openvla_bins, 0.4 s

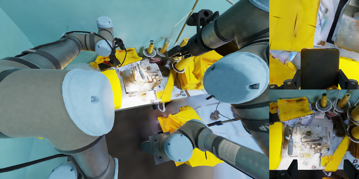R 204 -156 473, -19 4 98, 97 -13 19, 88. L -167 -208 763, -3 41 91, 51 79 -34, 70. Camera 740, 10 -49 -86

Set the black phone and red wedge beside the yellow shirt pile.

128 128 128 128 128 128 255 118 139 122 128 130 131 146
